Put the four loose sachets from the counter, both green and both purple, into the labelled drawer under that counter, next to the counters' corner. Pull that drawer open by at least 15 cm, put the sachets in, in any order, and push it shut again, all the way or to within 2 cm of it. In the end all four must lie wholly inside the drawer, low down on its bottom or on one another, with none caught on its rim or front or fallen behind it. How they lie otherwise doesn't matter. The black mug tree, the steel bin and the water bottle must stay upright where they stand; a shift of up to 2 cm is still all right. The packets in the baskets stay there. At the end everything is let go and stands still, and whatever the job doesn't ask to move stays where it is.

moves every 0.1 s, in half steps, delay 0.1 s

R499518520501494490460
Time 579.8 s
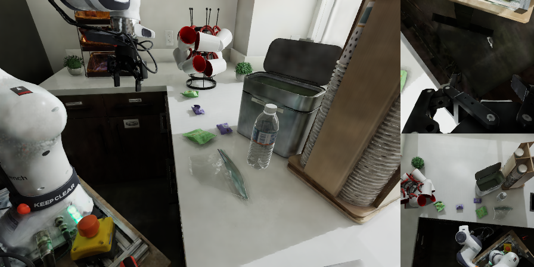C534 R437568413491598484409498540089e397464320

R498538540501488480460
R496572573501478462460
R494598597500472448464
R492618616499468439475
R487628627499464436485
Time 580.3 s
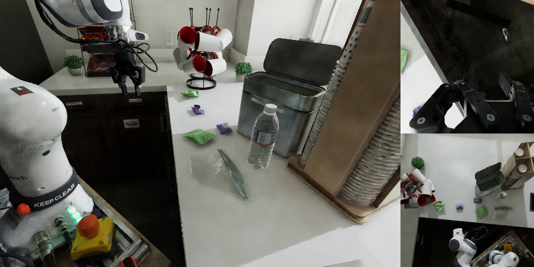C534 R437576424512598485406516530050e399464328

R488634636500464438495
R491634644502464439500
R495634652502466442500
R494636660504466443500
R495634655502470444500
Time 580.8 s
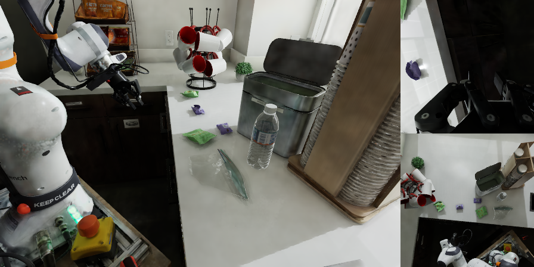C534 R435598445557582496418557506040e409467358

R490630651502472442500
R492614634503476447500
R495598618504480451500
R500574594504484461500
R504552576504488467500
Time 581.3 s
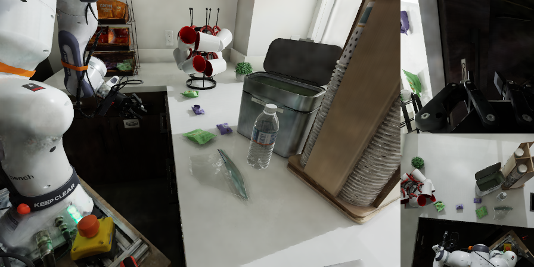C534 R433620467579560510440580492040e415486391

R506526552504494477500
R509508533503498484500
R509496521502500491500
R510490513504500493500
R508488509502500494500
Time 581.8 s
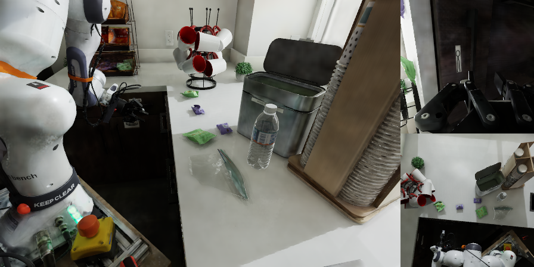C534 R433626475584553513448585491040e413497400

R508490506502498494500
R505494504
R502496501
hold
hold
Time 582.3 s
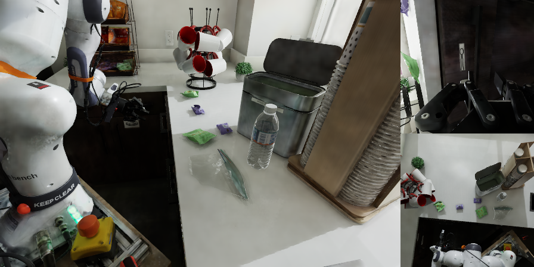C534 R434625476585550514450586491040e412497401

hold
hold
hold
R523512498
R543522499
R562536500
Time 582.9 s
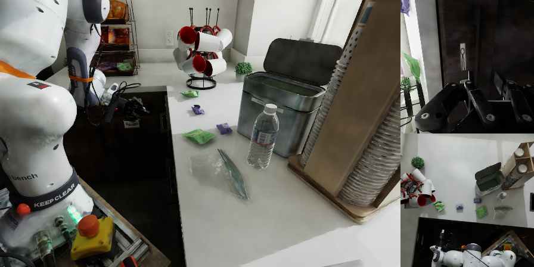C534 R435625476586549515451587491040e412497401

R572548501
R566550503498500506500
R556548505499500507500
R545542509499500510500
R538538511501500508500
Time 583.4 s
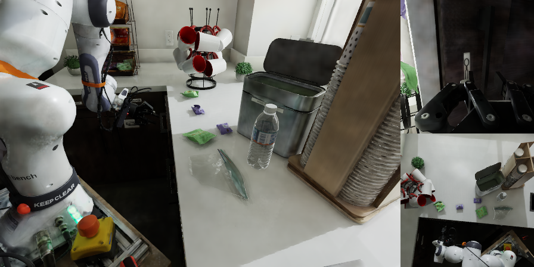C534 R448630475587547514454588491040e416500402

R532536511501500508500
R532536511501500508500
R521532510499500510500
R511526509498500509500
R502520507498500509500
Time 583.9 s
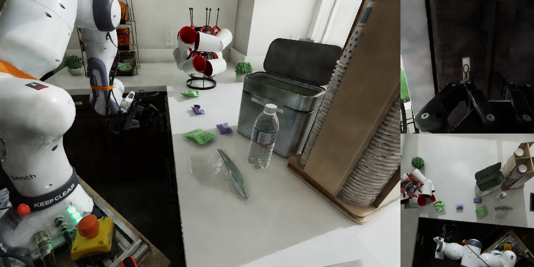C534 R454634476587547514454588492040e418503404

R498516506499500507500
R498514506499500507500
R498512506499500507500
R499512504499500507500
R502508501498500506500
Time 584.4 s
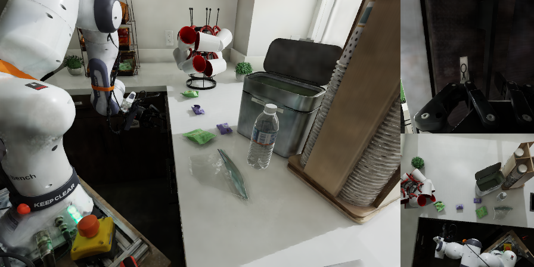C534 R454635477586548514452588492040e419503404

R500506500
hold
hold
R496498499
hold
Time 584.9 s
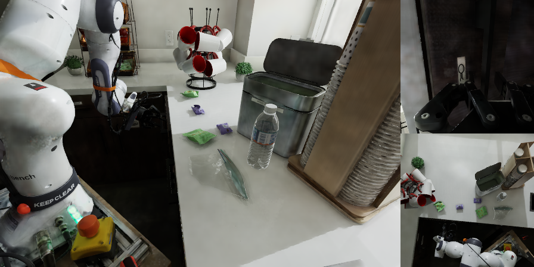C534 R454636477585550514450586491040e420504404

hold
hold
hold
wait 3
R501498498500500500460
R501498498500500500460
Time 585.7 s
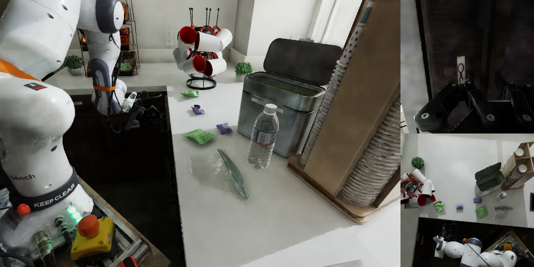C534 R454636477585550514450586491039e420504404

R501498498500500500462
R498498499500500500473
R498498499500500500483
R498498499500500500487
R498498499500500500487
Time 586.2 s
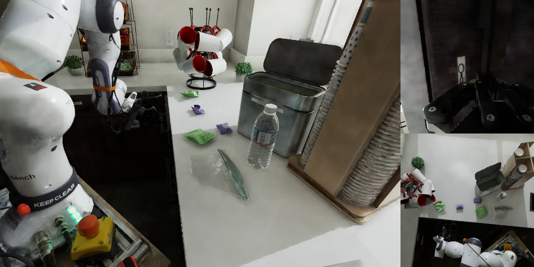C534 R454636477585550514450586491014e420504404

R498498499500500500487
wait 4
R474498494
R449498489
R413498482
R380498478
R358498473
R349498472
R349498472
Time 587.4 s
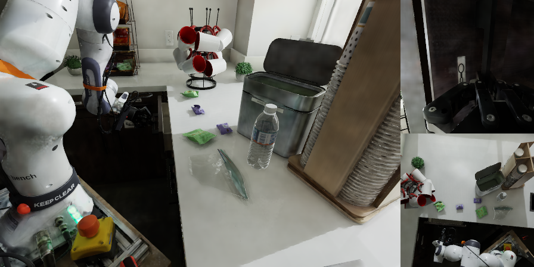C534 R444636475585551513450586490014e416503404

R357498474
R364498475
R373498477
R376498477504504495490
R377498478502504494490
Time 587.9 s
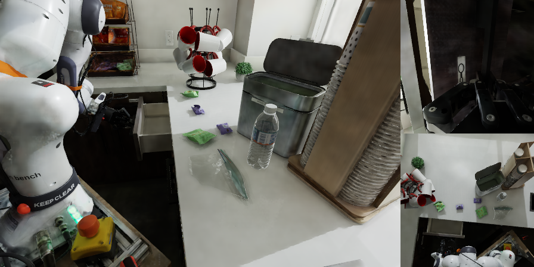C534 R418636471584552515449585489014e405504405

R383498480502504494490
R389498480502504494490
R409498484502504494490
R427498488502504494490
R454498493502504494490
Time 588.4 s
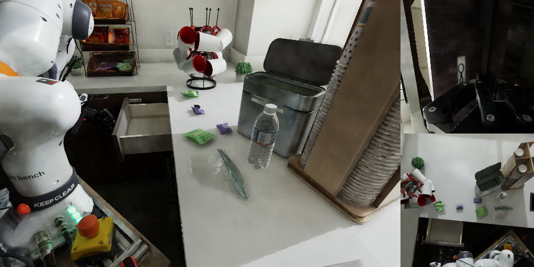C534 R396636467584553515449585489014e396507406

R477498496502504494490
R493498499502504494490
R499498502502504494490
R499498502502504494490
R497498500502504494540
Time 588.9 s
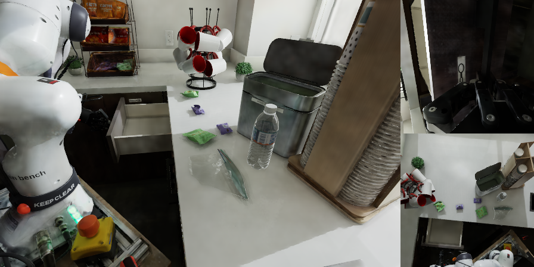C534 R392636466584552515449585489014e393508406

R497496500502504494540
R478480498504504495540
R458466494504502498540
R461422493501502514540
R470380496497500529540
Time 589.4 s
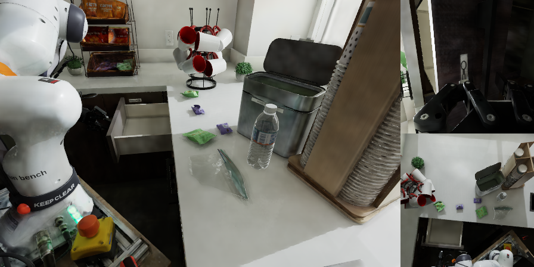C534 R388633465585550513451586491048e392507405

R508338499495500540536
R544314500493496549526
R596322497504502548517
R634340490515510544507
R663374483520516538500
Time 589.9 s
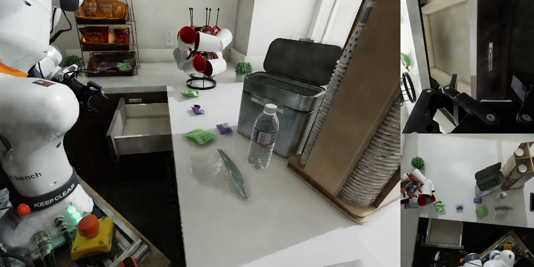C534 R388606469572569508431572493089e401487391

R673402481524520533500
R678424487524520531500
R679438496525520529500
R680454510528524532500
R678464521531528534500
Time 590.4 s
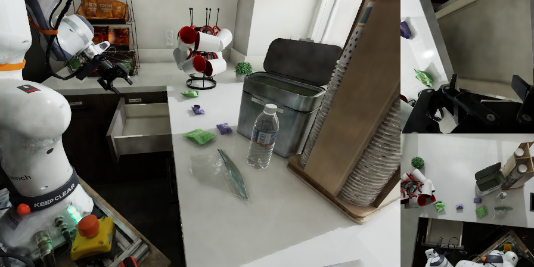C534 R419588471557582508418556515089e411471369

R675478534533530535500
R671490545533530535500
R670500556533530535500
R666504569532530537500
R660512577530528536500
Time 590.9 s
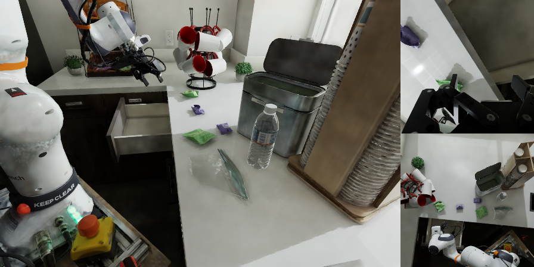C534 R452584478541590513416532543089e419470365

R659516581530528533500
R640518576527524528500
R627516570523520525500
R599512560520514520500
R581506550517510514500
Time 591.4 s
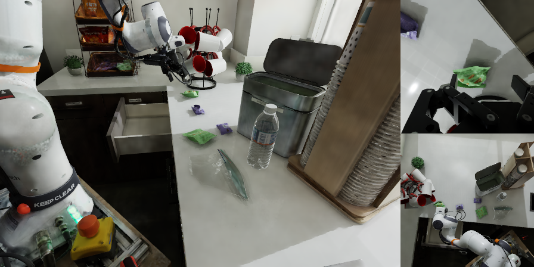C534 R478586489526594520422508562089e432476371

R553504534512504507500
R534500521510500503500
R521500512507498501500
R518498507506498500500
R516498503506498500500
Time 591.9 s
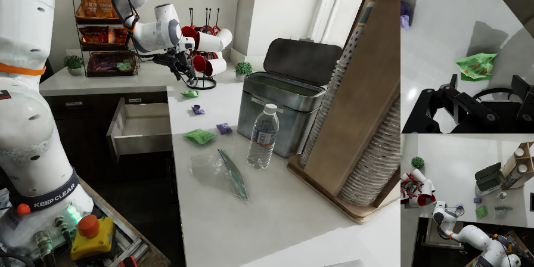C534 R484587494522595523425501566089e437480375

R516498503506498500500
R514498502
R511500499
R504502498
hold
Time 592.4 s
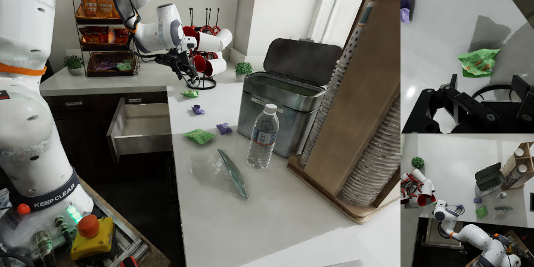C534 R487586494522594525424500565089e438480374

R494502498
R494500498
R497500497
R498500496
R500500494
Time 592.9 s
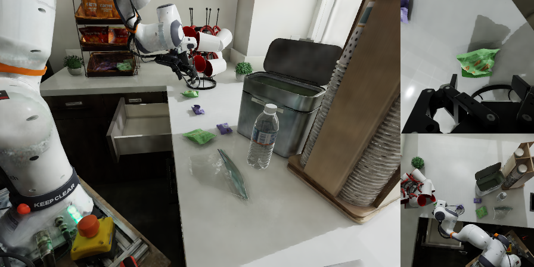C534 R486586495522594526424500565089e438480374

R501500496
R501498496
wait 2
R508514506500496500500
R517530514500492500500
R520544520500490500500
R525554526500490500500
R525556529501494498500
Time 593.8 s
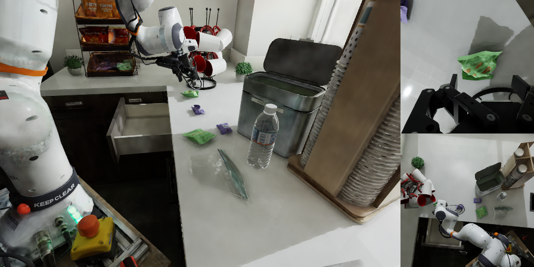C534 R487588494521594526422500563089e439481375

R524552533
R524548533
R523546532
R521546534498496496500
R521546534497498495500
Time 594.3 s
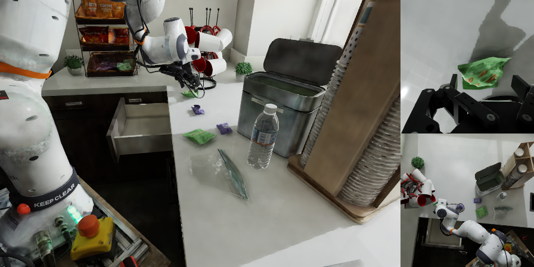C534 R489598496519594528421498562089e443486379

R521546534498498493500
R521546534498498493500
R517534530500498494500
R515522526
R513512522500500494500
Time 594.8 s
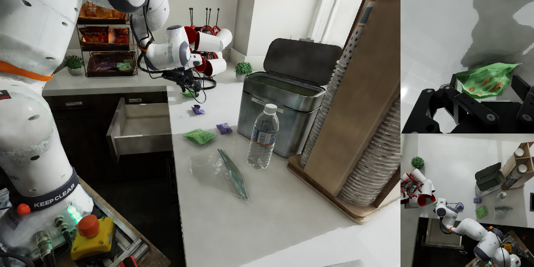C534 R491605499518595527421498561089e445490383

R511506517498500493500
R510504516498500493500
R507506514
R505506509
R503506503
